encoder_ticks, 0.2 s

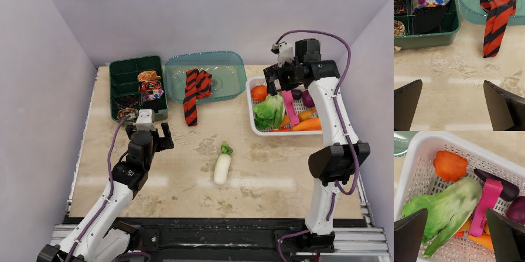R joints 6 132 136 -61 -9 -17, 539 -237 177, 52 20 -83, 41 -91 3, 83. L joints -20 69 40 -1 -15 -17, 352 213 160, 87 -4 -48, 2 -99 13, 86. Camera 46 52 921, 38 2 -92, 1 -100 -2
2113,3545,3596,1356,1950,1853,83,1826,2829,2507,2037,1882,1857,86

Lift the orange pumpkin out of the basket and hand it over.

2122,3585,3628,1367,1932,1834,84,1826,2829,2507,2037,1882,1857,86
